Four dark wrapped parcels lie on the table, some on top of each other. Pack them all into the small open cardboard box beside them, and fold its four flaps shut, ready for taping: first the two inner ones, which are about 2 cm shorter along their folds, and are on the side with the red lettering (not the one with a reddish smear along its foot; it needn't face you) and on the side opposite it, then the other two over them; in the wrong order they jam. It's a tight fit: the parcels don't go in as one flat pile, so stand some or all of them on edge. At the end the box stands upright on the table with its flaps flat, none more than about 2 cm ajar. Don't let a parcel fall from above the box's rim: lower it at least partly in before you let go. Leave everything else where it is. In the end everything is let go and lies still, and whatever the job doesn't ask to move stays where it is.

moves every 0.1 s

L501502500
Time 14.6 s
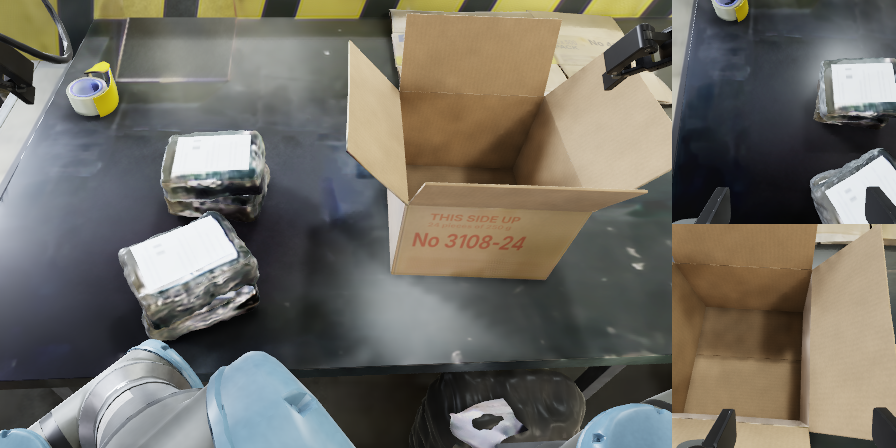C551 R596588378500587549600498503087 L403591369502589546600496503087

L504506501499499499500
L509512502498498498500
L515519503496496496500
L520526503495495495500
L525532503494494495500
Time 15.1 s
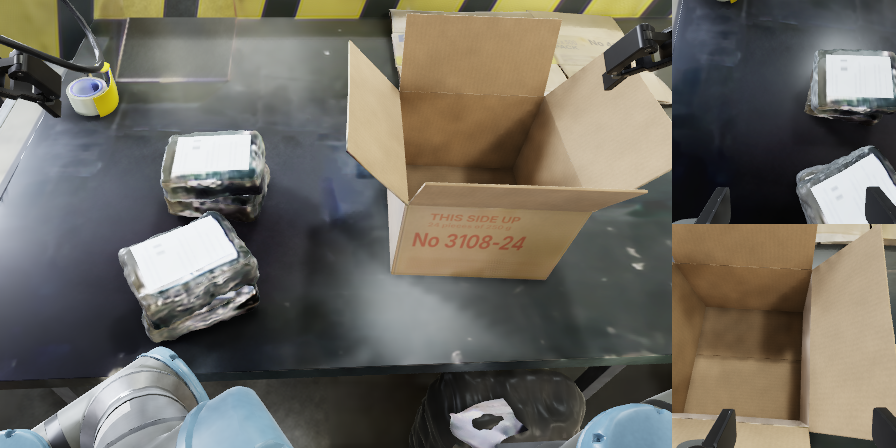C551 R596588378500587549600498503087 L409598369504591542599492509087

L529537502494493495500
L533541500493492495500
L536543498492491496500
L539546495491491497500
L541547491492490498500
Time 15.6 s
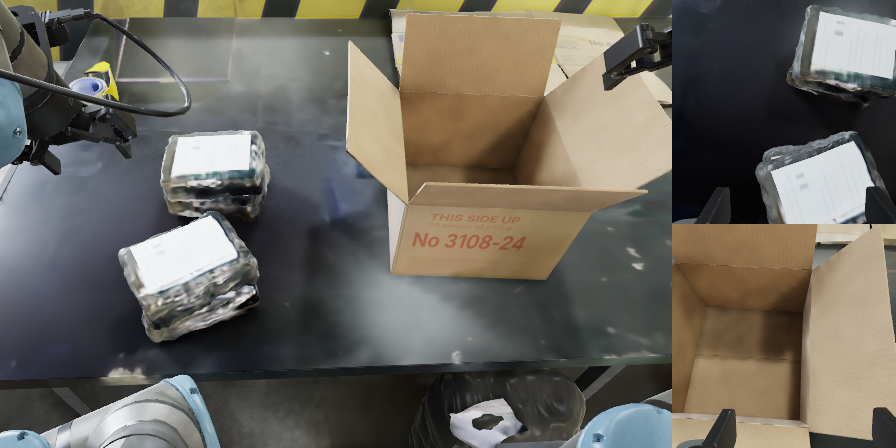C551 R596588378500587549600498503087 L425618369505595531596487523087

L542549487492489498500
L542548484493489499500
L540547481493489501500
L538545478494490502500
L535543475495490503500
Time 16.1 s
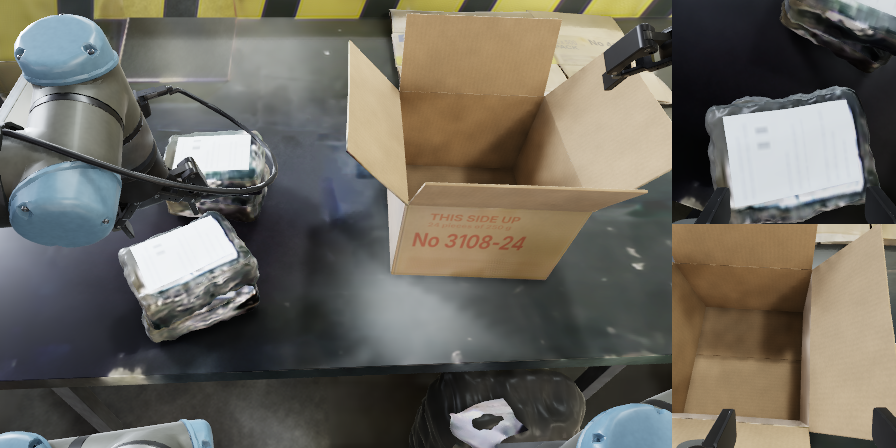C551 R596588378500587549600498503087 L444639360500598521591491541087

L532541474496491503500
L529537473497491503500
L525533474498492503500
L520529475499493503500
L515524478499494503500
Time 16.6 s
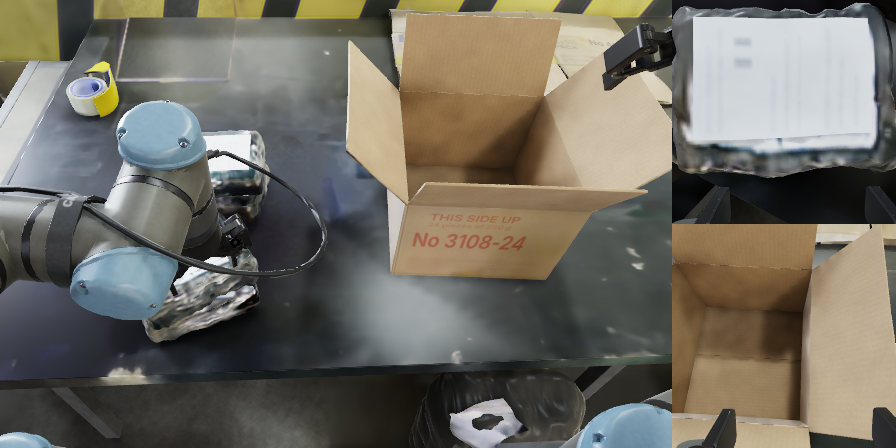C551 R596588378500587549600498503087 L456655348493598517585497553087

L512520482500495503500
L509514486500496502500
L505509492
L502503496
hold
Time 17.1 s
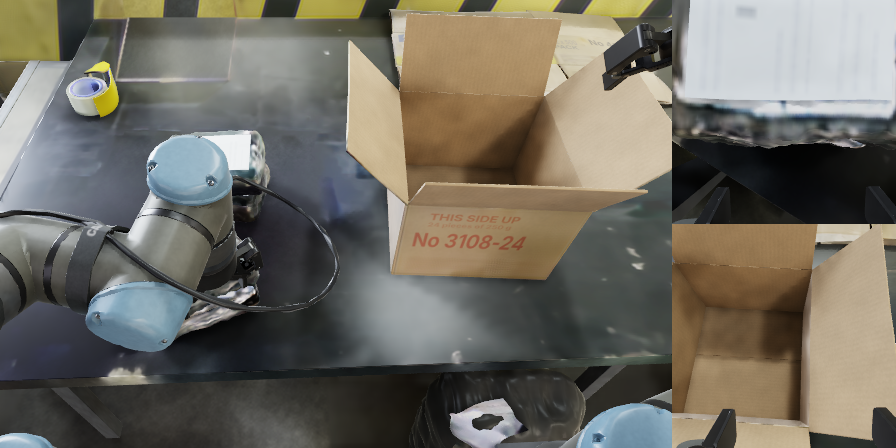C551 R596588378500587549600498503087 L459660344490598516583499556087

hold
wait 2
L499506501
L499512501
L498516502
L498515502
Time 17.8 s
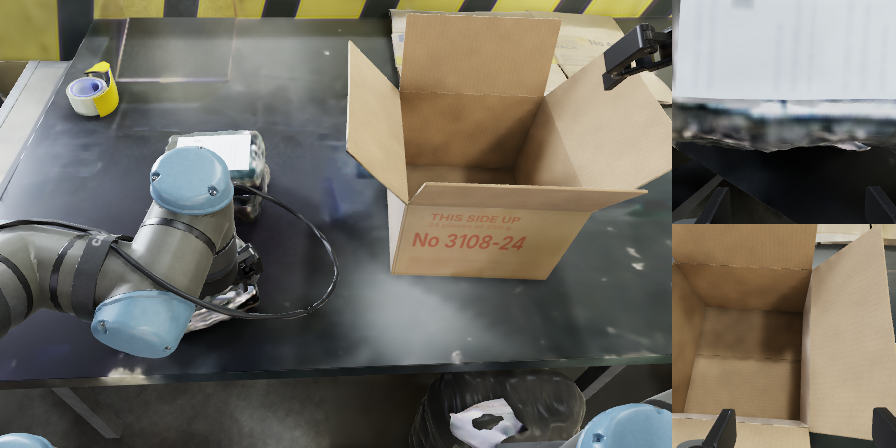C551 R596588378500587549600498503087 L458664344490598516583499556087

L497515504
L496514505
L494512508
L493510510
L493506511
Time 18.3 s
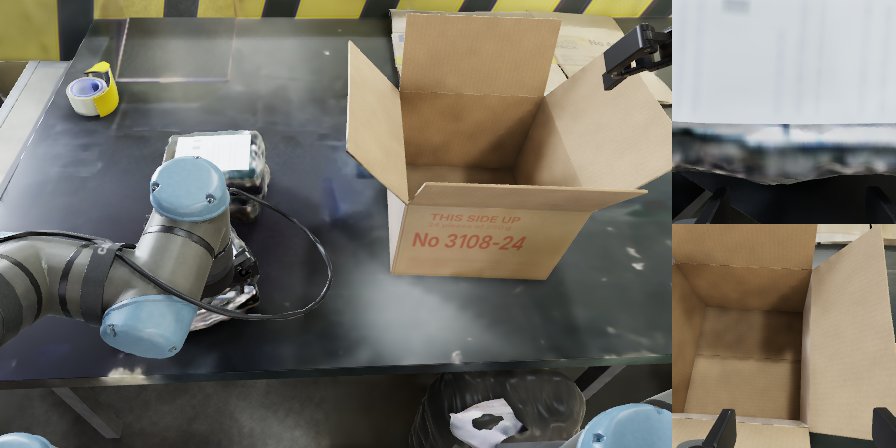C551 R596588378500587549600498503087 L456670347490598516583499556087

L493503511
L493500511
L493499513
L493499513
L493499513
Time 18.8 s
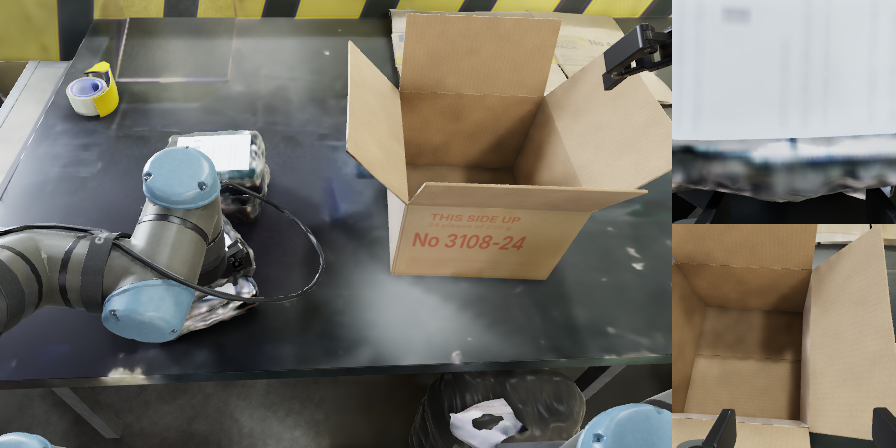C551 R596588378500587549600498503087 L453670352490598516583500556087

L493499512
L493499512
L493499513
L493499513
L496499509
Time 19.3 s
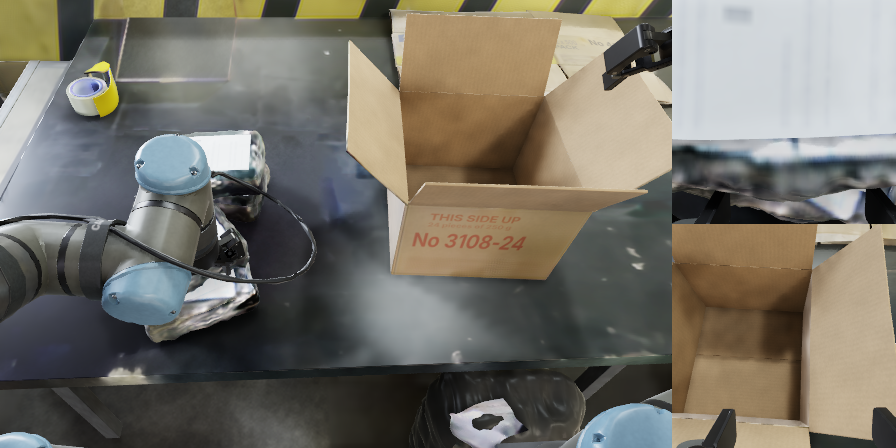C551 R596588378500587549600498503087 L450671356490598516583499556087

L498499505
L502494499
L504489496
L504485495
L502484498
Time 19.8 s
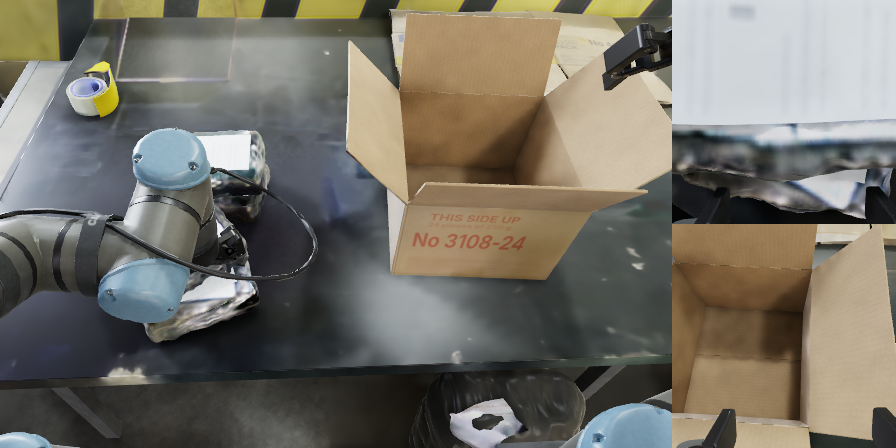C551 R596588378500587549600498503087 L450667355490598516583499556087

L501483500
L501482501
L500482502
L500482502
L500489502
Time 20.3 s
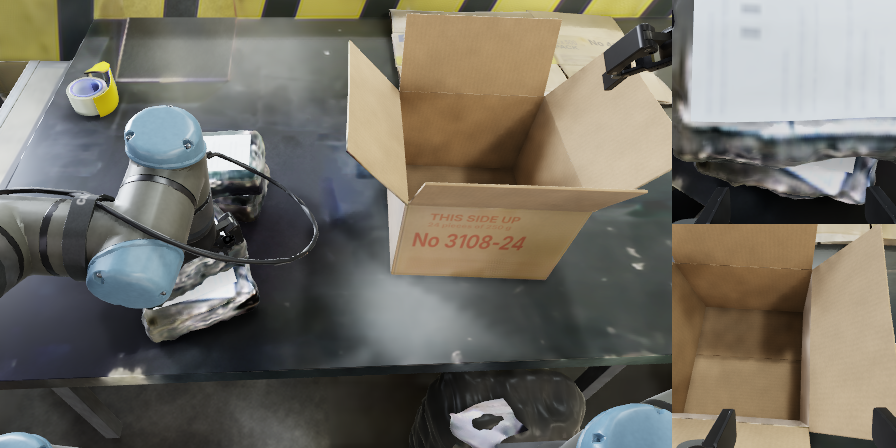C551 R596588378500587549600498503087 L450660355490598516583499556087

L500495502
hold
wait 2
L494494508499495500500
L479480525496482497500
L456463544493464494500
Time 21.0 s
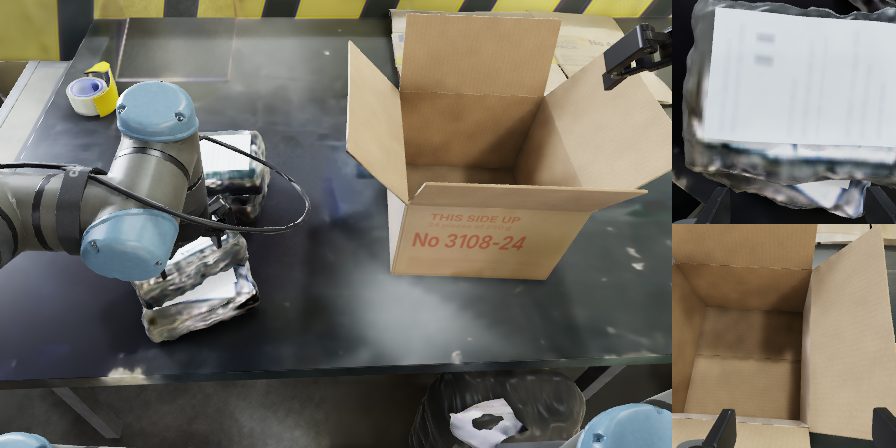C551 R596588378500587549600498503087 L446655361490599512574500567087

L437450554490450491500
L426447551489445491500
L429452539490451492500
L449467523493467495500
L476485509497485498500
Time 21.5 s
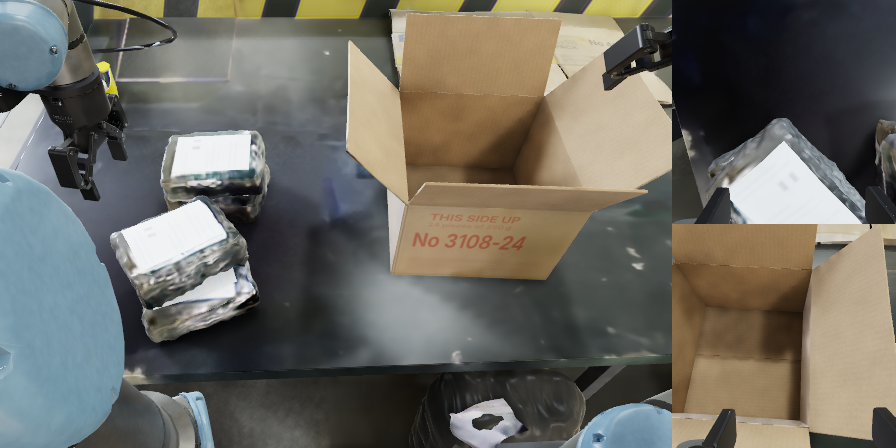C551 R596588378500587549600498503087 L418635379500600494514506599087

L495497502499496500500
hold
hold
hold
hold
L501504499498499498500
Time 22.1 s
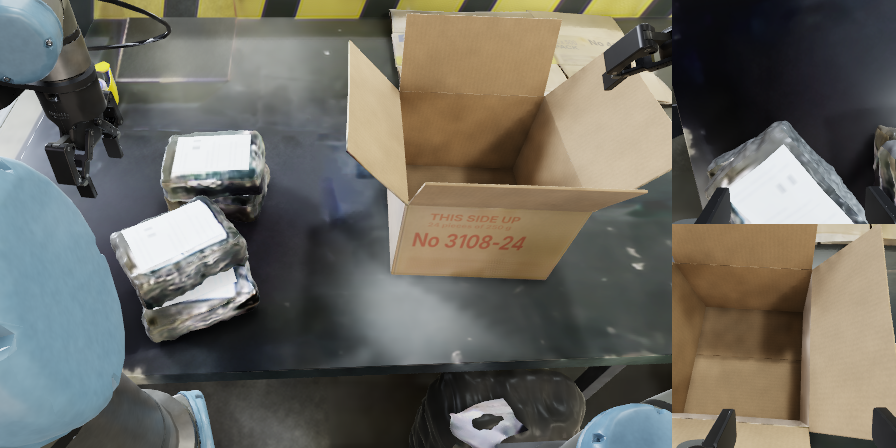C551 R596588378500587549600498503087 L417634379500600493512507599087

L503513500492495494500
L506525501484488489500
L508535502475482484500
L511540502468477481500
L512541503462473480500
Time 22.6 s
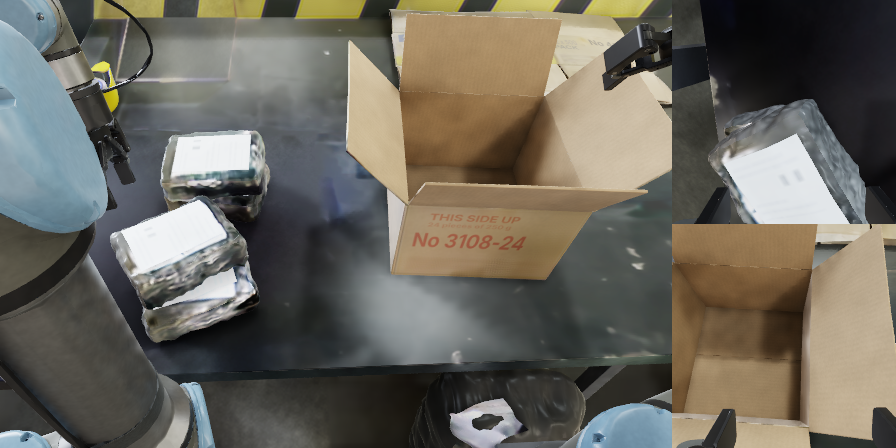C551 R596588378500587549600498503087 L421648379526589463493540591087

L513539504458470481500
L512534507456470482500
L510529510455472484500
L507525513457475486500
L503521514462479489500
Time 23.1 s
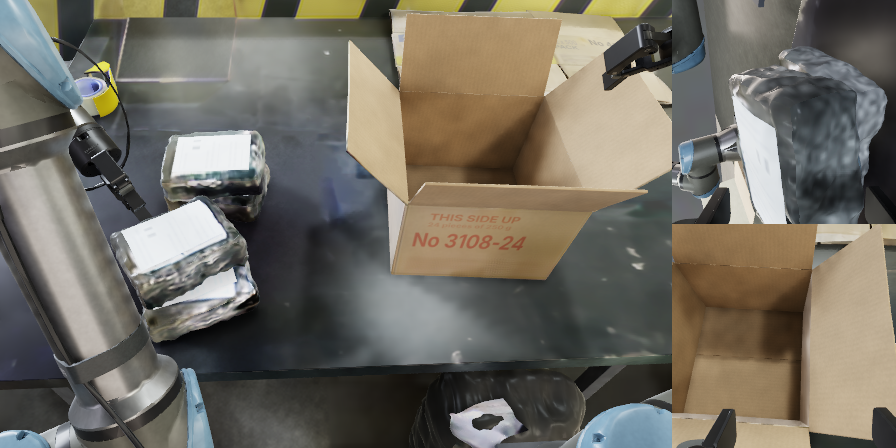C551 R596588378500587549600498503087 L425662383568539438481591536087

L501516513471484492500
L500511509482491495500
L500505504492496498500
hold
hold
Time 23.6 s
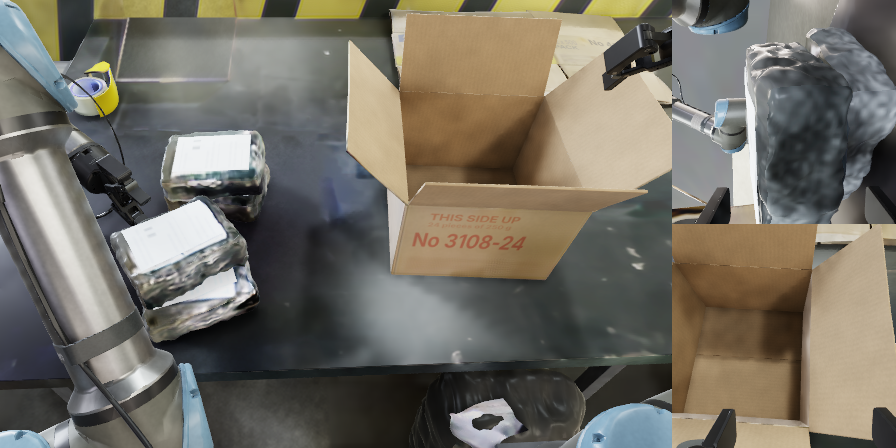C551 R596588378500587549600498503087 L426665386577521439483598513087

hold
hold
L504501497
L509502493
L512503491
L513503491
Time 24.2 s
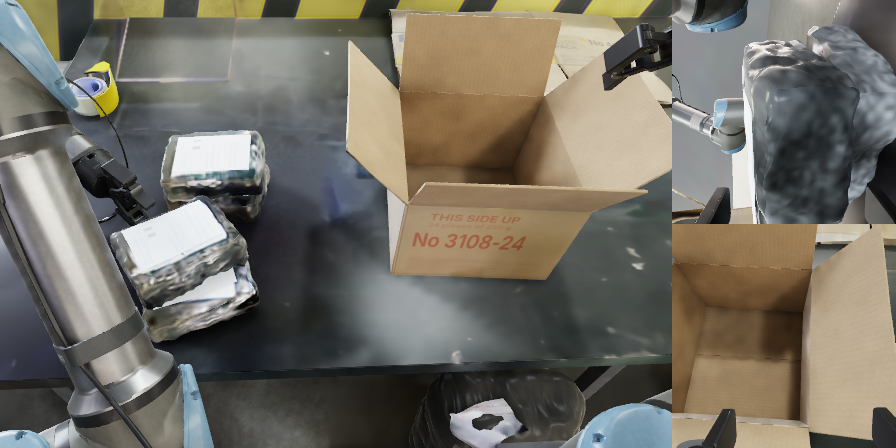C551 R596588378500587549600498503087 L429666384577521440483598513087

L512503491
L512503490
L512503490
L513503490
L513503491
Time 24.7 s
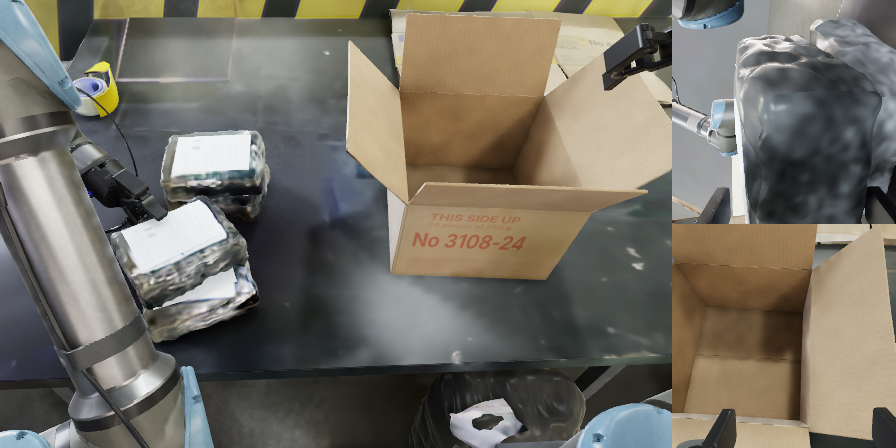C551 R596588378500587549600498503087 L434668379577521440483598513087

L512503491
L508497494500499500495
L503491497500499500495
L500487500500500500490
L500487500500500500494
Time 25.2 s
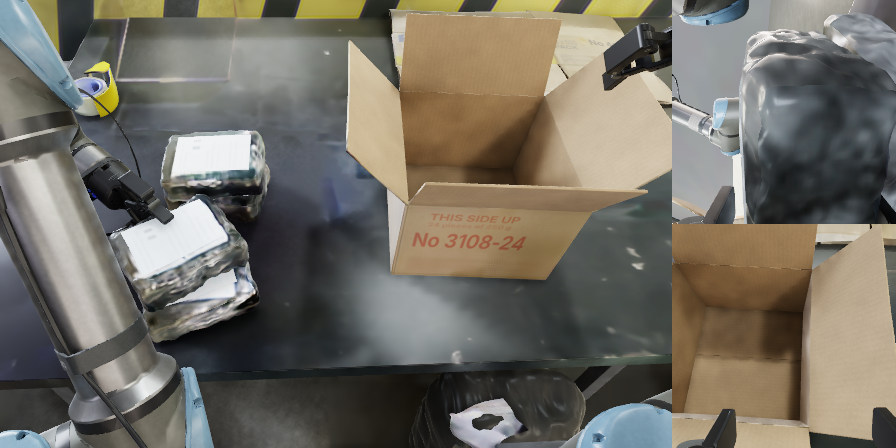C551 R596588378500587549600498503087 L437665377577521440483598513080

L500487501500500500490
L500487500500500500494
L500491500500500500460
L500495500500500500460
L500498501500500500460
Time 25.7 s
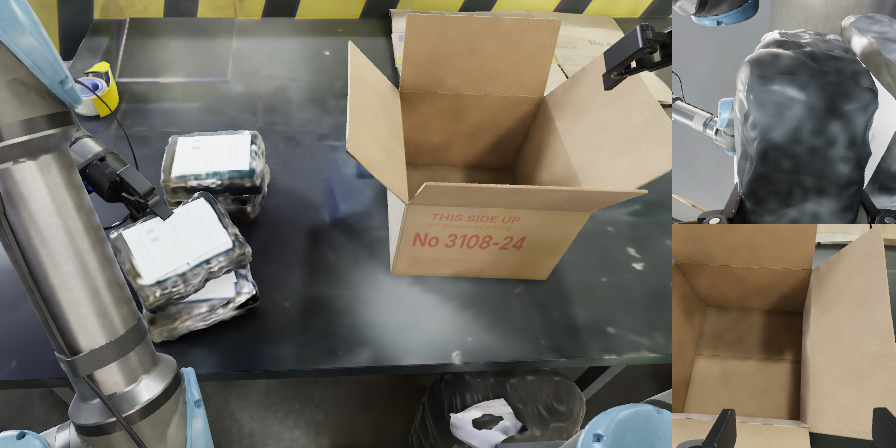C551 R596588378500587549600498503087 L437661377577521440483598513066

L500499501500500500460
L500496501500500500460
L500494500500500500460
L500488500
L500485500
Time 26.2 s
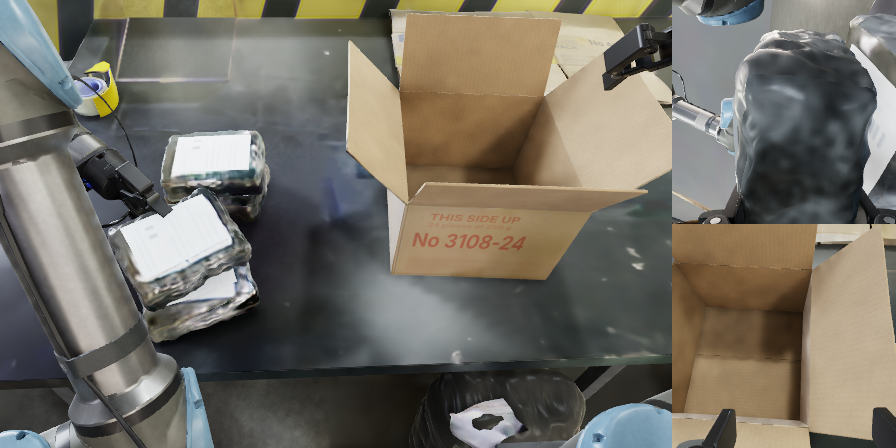C551 R596588378500587549600498503087 L437659377577521440483598513066

L500483501
L500483501
L500489501
L500495500
hold
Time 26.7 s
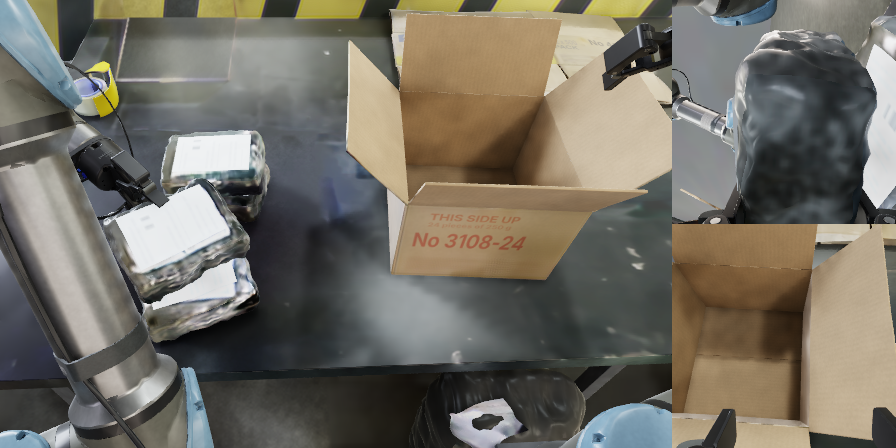C551 R596588378500587549600498503087 L437654377577521440483598513066

hold
L501495502503502503490
L505482507510507510490
L511461514520512521490
L518437519530516529490
L525414521538516534490
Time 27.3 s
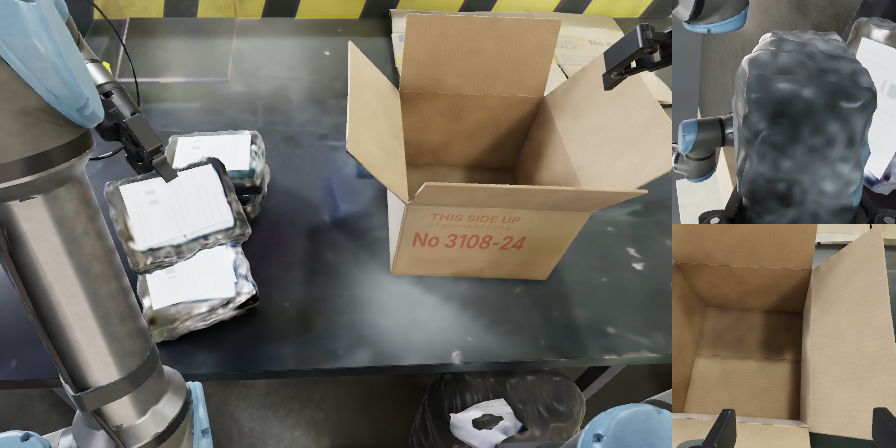C551 R596588378500587549600498503087 L441638383557557441462582543066

L532394517544514534490
L536381509546509530490
L535379497543506524490
L530395489536503517490
L519430488524501510490
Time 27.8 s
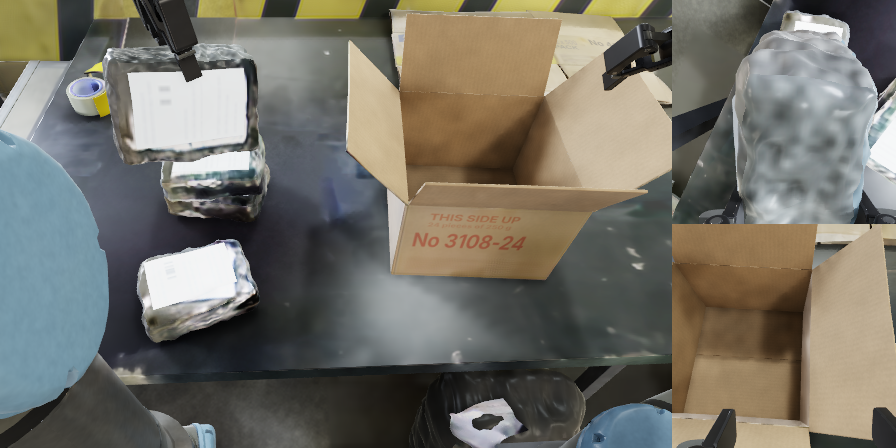C551 R596588378500587549600498503087 L456588384519597489447520583065

L509468494511500503490
L502492499
hold
hold
hold
L515498514503504499490
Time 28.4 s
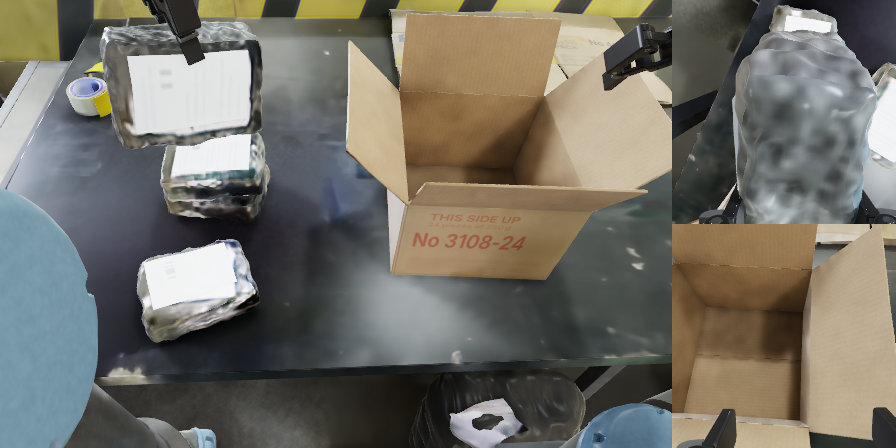C551 R596588378500587549600498503087 L457583383518598495447514584065

L558491545511513494490
L622482575520525487490
L599485556516519489490
L631483548517524486490
L660481533519528483490
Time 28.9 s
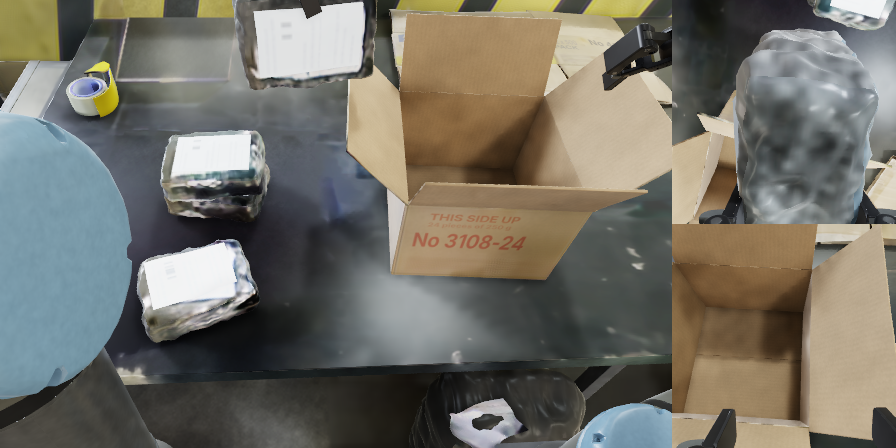C551 R596588378500587549600498503087 L493577405532594509471501596065

L642484525516525485490
L617489502512520488490
L582492496508514491490
L570493494507512492490
L516499498501503498490
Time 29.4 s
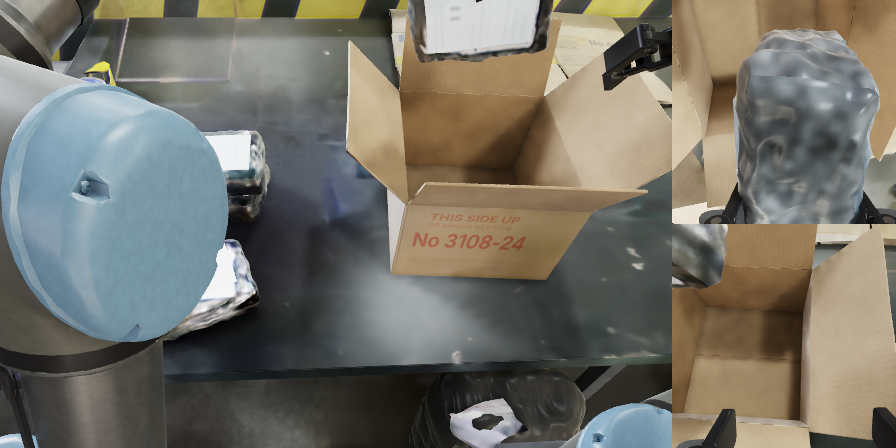C551 R596588378500587549600498503087 L550571410554583513503483598065

hold
hold
hold
hold
L506517509500500502490
L521562530500499507490
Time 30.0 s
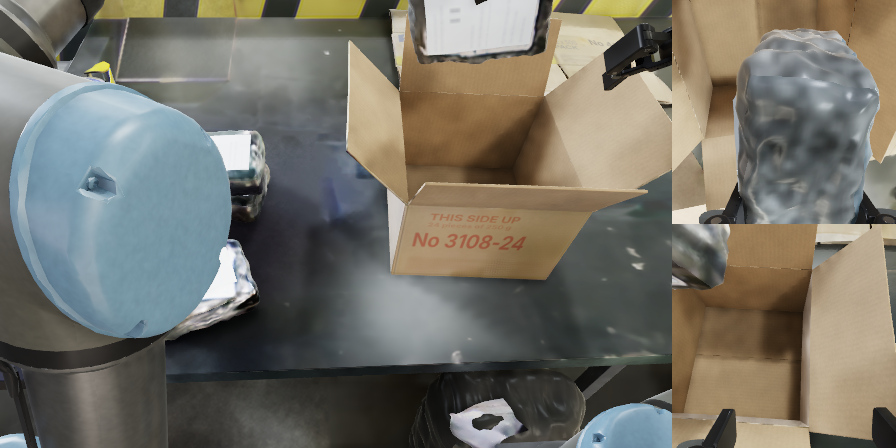C551 R596588378500587549600498503087 L551576412553584513503483598065

L538622550501497513490
L530597537501498510490
L532620533501498512490
L535640530501498514490
L530622523501497512490
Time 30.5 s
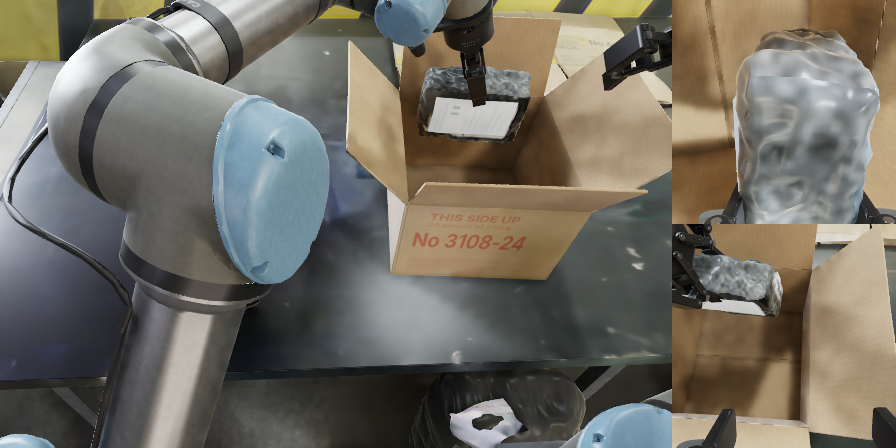C551 R596588378500587549600498503087 L567632430535592516503482598065

L521600511501498510490
L513568505502499507490
L511557503501499506490
L502514500
hold
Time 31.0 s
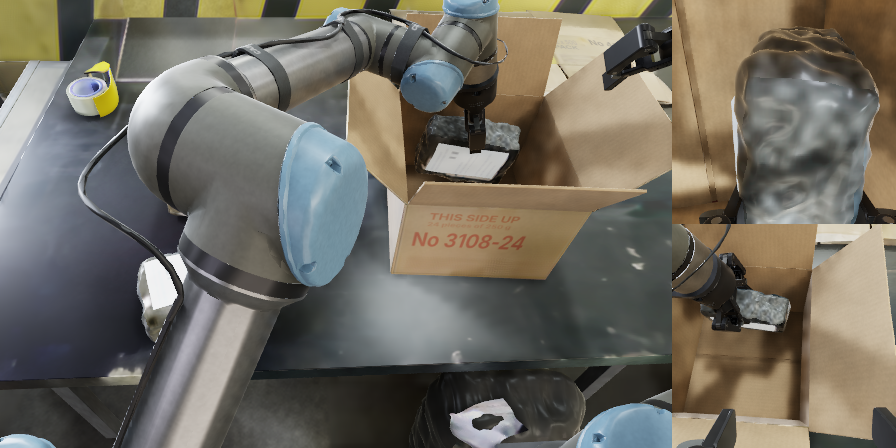C551 R596588378500587549600498503087 L572656432526595518503480598065

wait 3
L500504500
L500508500
L500511500
L500509500
L500505500
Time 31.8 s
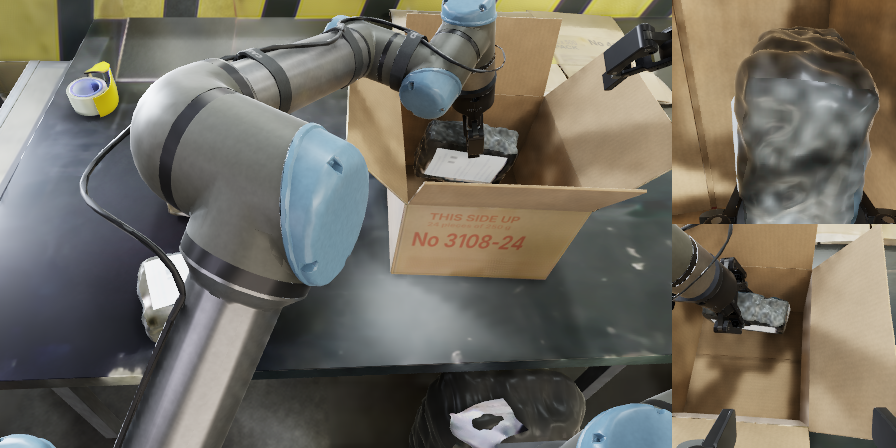C551 R596588378500587549600498503087 L572659432527595518503480598065

L500502500500500500514
L500502500500500500511
L500502500500500500511
L500501500500500500506
L499497499
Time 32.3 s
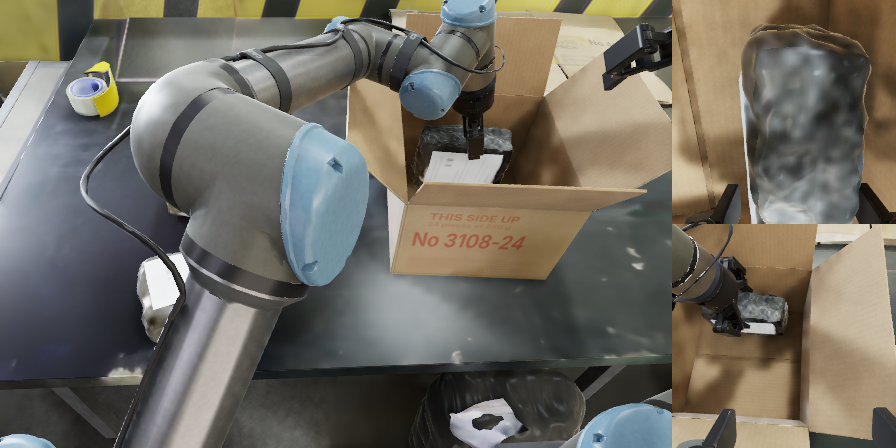C551 R596588378500587549600498503087 L572659432527595518503480598076

L498494498
L496488497
L495484497
L495482497
L495483498
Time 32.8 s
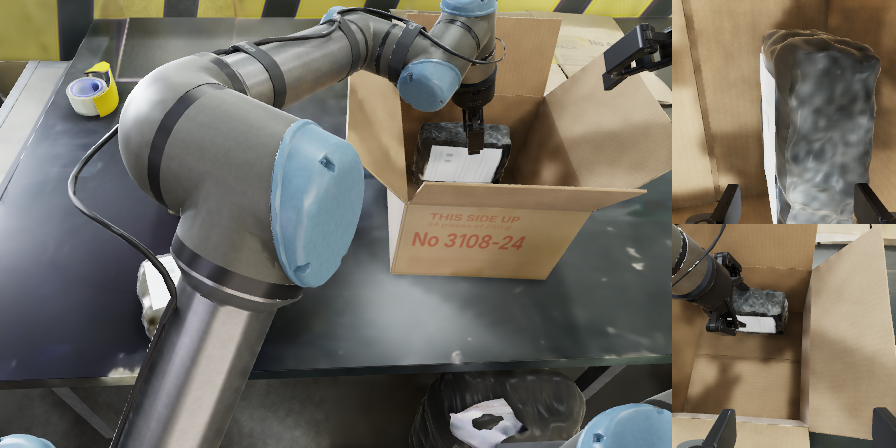C551 R596588378500587549600498503087 L570654431526595518503480598076

L497488499
L498493500
L500497500
L500497501
L500498501
L500498501
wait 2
L497495499500501500500
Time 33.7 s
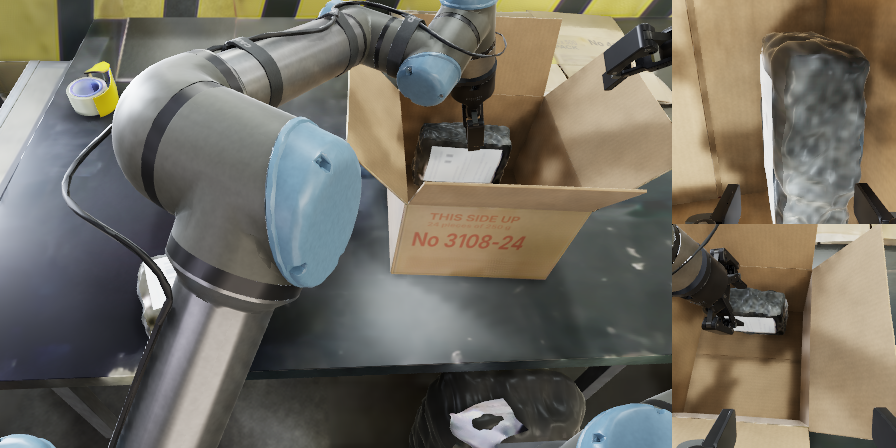C551 R596588378500587549600498503087 L570652431527595518503480598076

L491487497501504500500
L480475493502507500500
L470464489503511501500
L460453483504514502500
L453447478506517502500
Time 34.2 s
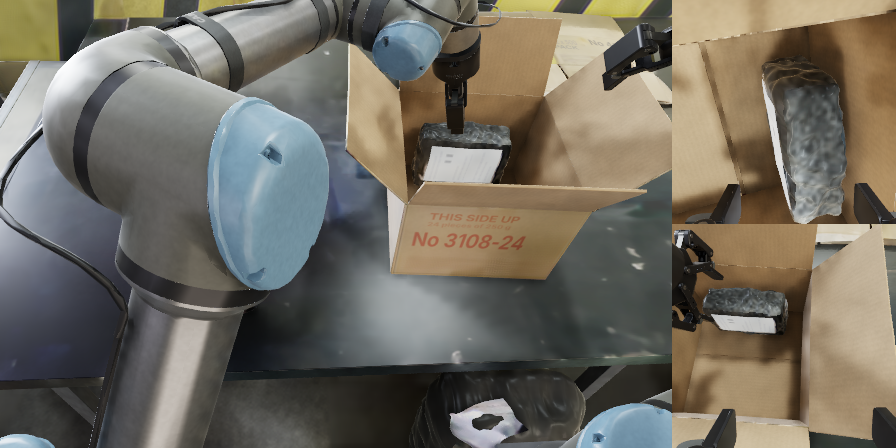C551 R596588378500587549600498503087 L558636426528594518519476595076

L446444470507519502500
L442443464508521502500
L440445457508522502500
L440449452508522502500
L441456447509522502500
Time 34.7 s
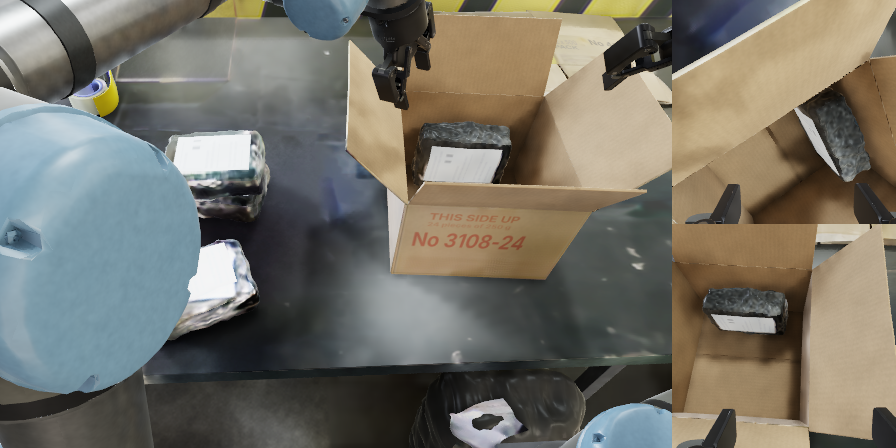C551 R596588378500587549600498503087 L531611408532593520549465580076

L444463444509522502500
L448471443509522502500
L454478445508520503500
L460485449508518502500
L467490454507515502500
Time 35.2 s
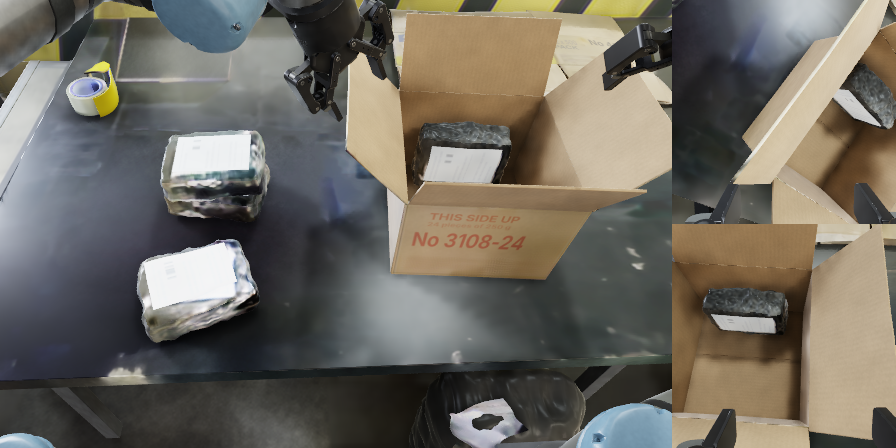C551 R596588378500587549600498503087 L509599383536591522573458554076

L474495462506513501500
L482498471504510502500
L489501483502506501500
L496501492
L499502498
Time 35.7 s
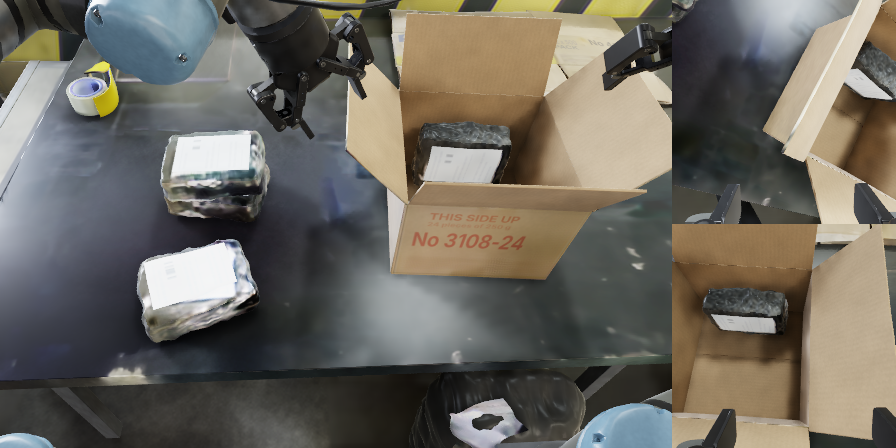C551 R596588378500587549600498503087 L503597373537590523579457543076

hold
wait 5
L493510507500500502500
L475535524499500506500
L447569543496501512500
L420599553493503516500
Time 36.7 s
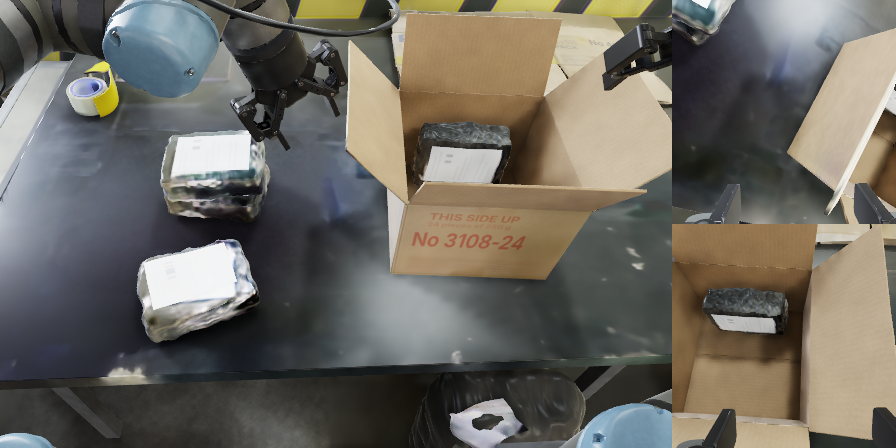C551 R596588378500587549600498503087 L491614383528594519583466544076

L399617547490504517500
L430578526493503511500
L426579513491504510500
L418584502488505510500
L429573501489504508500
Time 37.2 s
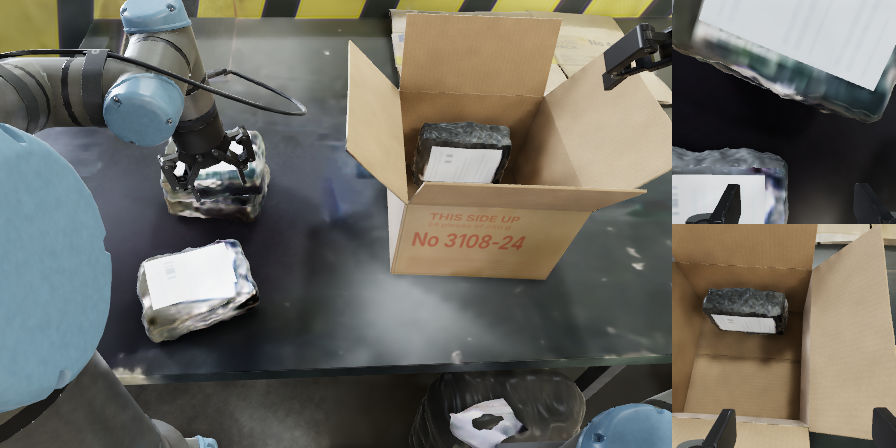C551 R596588378500587549600498503087 L452657392510600502590490541076

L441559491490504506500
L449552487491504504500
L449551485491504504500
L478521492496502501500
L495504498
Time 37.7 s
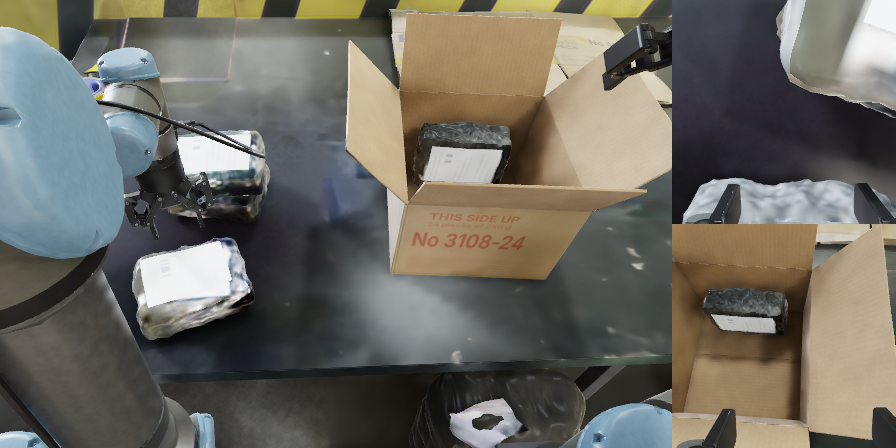C551 R596588378500587549600498503087 L434675387504599490593500537076

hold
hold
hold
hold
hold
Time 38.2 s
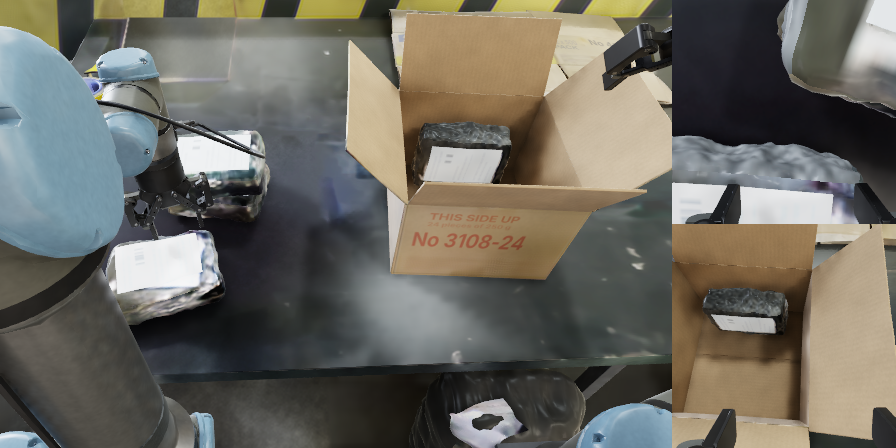C551 R596588378500587549600498503087 L434675387505599490593499537076

hold
L495500503501501501512
L490500504502502501512
L486500506503502501511
L486501505503502501500
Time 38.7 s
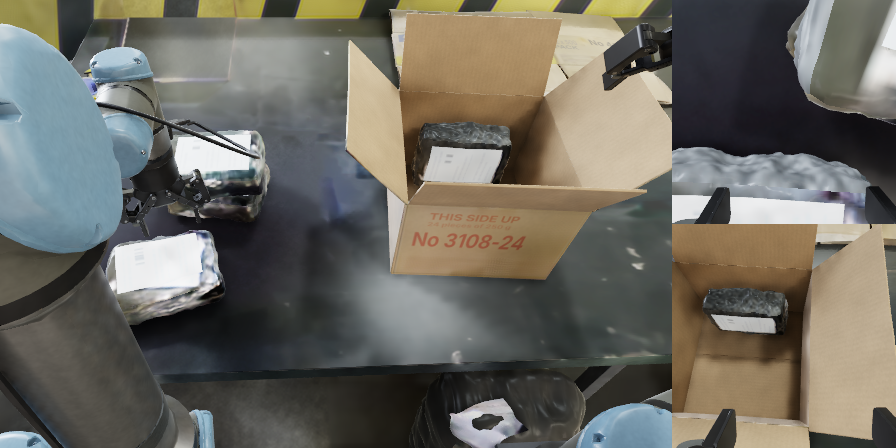C551 R596588378500587549600498503087 L431675389504600492593499535087

L486500505503502501500
L486500505502503501500
L486500505502503501500
L487501505502503501500
L487503505502502501500
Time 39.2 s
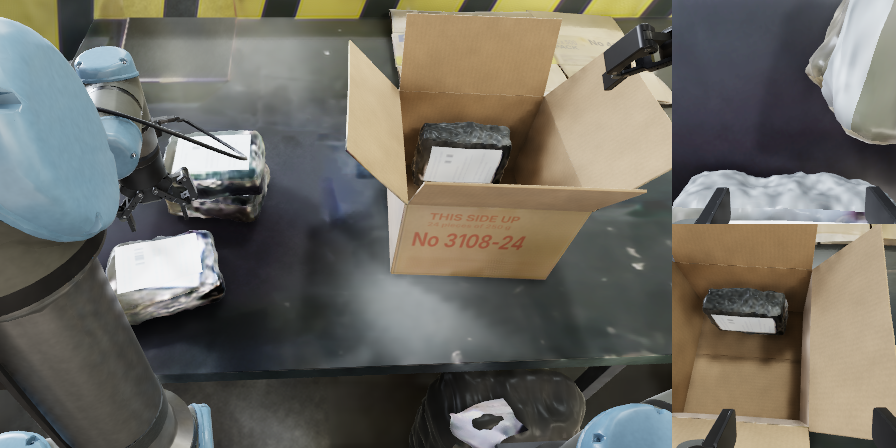C551 R596588378500587549600498503087 L425675391502600496595499531087

L487505503502502501500
L489509501
L491511499
L494514497
L495514497
